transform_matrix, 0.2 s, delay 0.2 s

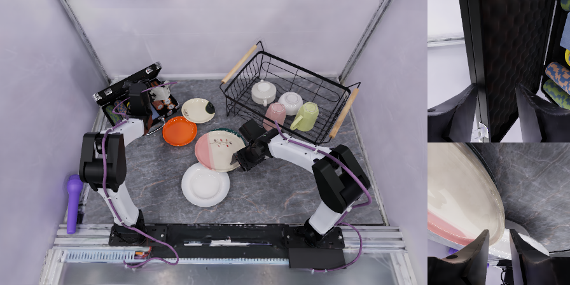R 250 -44 65, 13 28 -95, -84 -48 -26, 25. L 527 366 197, 92 29 -26, -22 -17 -96, 42. Camera -154 7 969, 49 3 -87, 2 -100 -3
right matrix: 0.532 -0.836 0.133 0.250 -0.830 -0.483 0.278 -0.044 -0.169 -0.258 -0.951 0.065; gripper: 0.025
left matrix: 0.326 -0.221 0.919 0.527 -0.941 -0.173 0.292 0.366 0.094 -0.960 -0.264 0.197; gripper: 0.042

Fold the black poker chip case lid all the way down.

right matrix: 0.517 -0.846 0.128 0.250 -0.840 -0.473 0.266 -0.043 -0.164 -0.245 -0.956 0.058; gripper: 0.024
left matrix: 0.284 -0.233 0.930 0.503 -0.953 -0.173 0.248 0.345 0.104 -0.957 -0.271 0.130
